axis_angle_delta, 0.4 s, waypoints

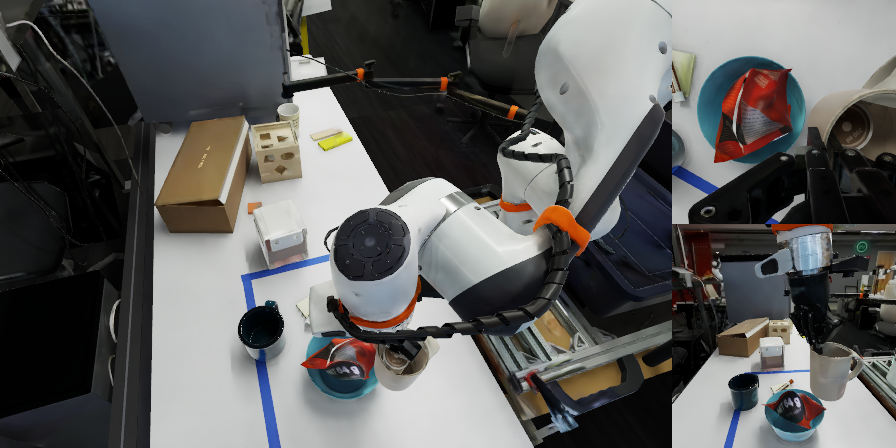R 385 152 280, -18 -11 -98, -53 85 0, 6. Camera 529 366 871, -18 -62 -76, -96 28 0

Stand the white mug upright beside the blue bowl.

position: 5.2 7.6 -11.3; rotation: -0.02 0.06 1.00 10.8; gripper: 0.0
